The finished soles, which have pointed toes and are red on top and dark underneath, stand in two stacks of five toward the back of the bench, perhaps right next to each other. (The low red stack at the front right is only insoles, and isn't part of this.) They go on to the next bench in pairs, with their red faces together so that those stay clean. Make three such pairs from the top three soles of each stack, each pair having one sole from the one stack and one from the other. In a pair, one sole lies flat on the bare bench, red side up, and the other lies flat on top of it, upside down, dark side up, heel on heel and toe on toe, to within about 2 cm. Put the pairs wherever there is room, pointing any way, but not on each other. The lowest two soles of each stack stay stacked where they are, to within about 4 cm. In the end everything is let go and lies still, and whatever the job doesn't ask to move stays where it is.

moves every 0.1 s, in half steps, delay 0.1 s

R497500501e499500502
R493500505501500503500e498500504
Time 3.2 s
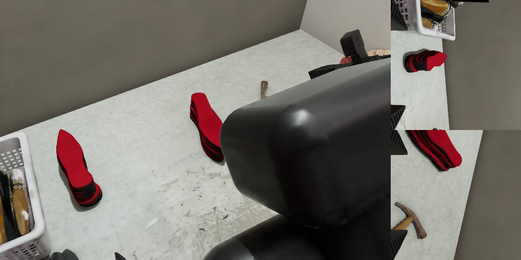C547 R573646428438557553562496578108e614637315 L447649304469523592595502532108e501604174

R482500513500502504500e495500506
R473500517501502507500e490500511
R463496523503502508500e488500514
R458498528502504510500e486500518
R448498529501504512500e483500520
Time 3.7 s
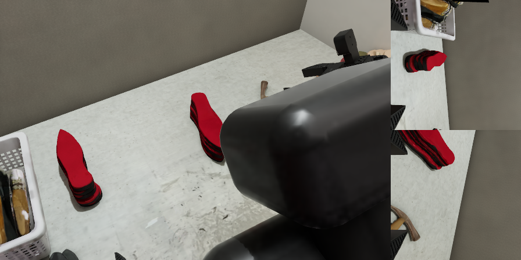C547 R567646433436553555564498577108e612637317 L447649304469523592595502532108e501604174

R442498533500506513500e479500523
R435498534499506515500e477498526
R430498534497506514500e476498528
R426500533495508513500e474496532
R422498533495508513500e472494533
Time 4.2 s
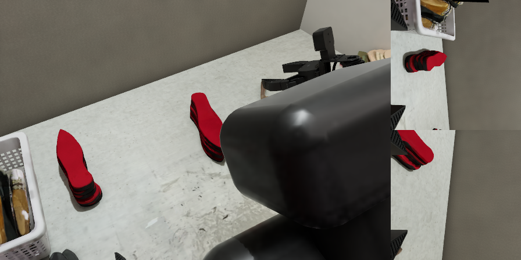C547 R552646442434546559569507572108e607637323 L447649304469523592595502532108e501604174

R419500530494508512500e472494533
R418502527492510511500e471492534
R415504523490510511500e469490533
R416508517488508510500e468488535
R417508513487508507500e468486535
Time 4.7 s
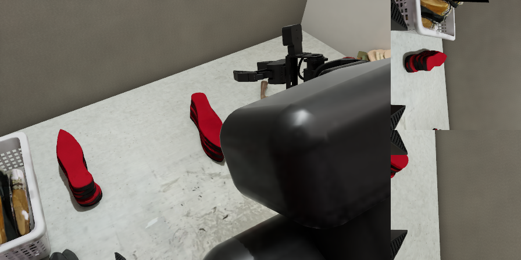C547 R533647449435544563575519564108e600635331 L447649304469523592595502532108e501604174

R421510508485510503500e468484535
R422512502483510502500e467482537
R428514496482508500500e468480535
R433516490482508495500e469480533
R439516486483508493500e469478533
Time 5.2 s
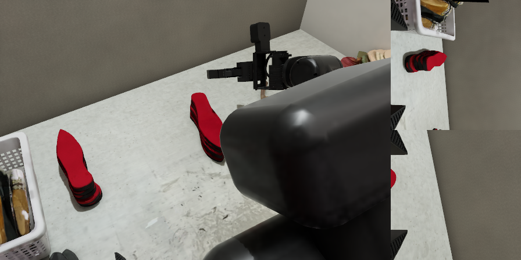C547 R515651450441552562580529552108e592630340 L447649304469523592595502532108e501604174

R444516482484508492500e470476532
R453518478484508487500e471476530
R458516476485506485500e471474530
R467514473483504484500e471472530
R478512473484504483500e473472526
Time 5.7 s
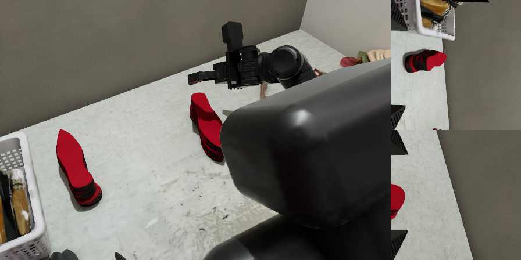C547 R503656444453567557587528540108e585625347 L447649304469523592595502532108e501604174

R484508474487506482500e475472525
R489508474488504480500e477474522
R495504475490504481500e478474520
R500500478491504482500e481476519
R504500480492502480500e482476518
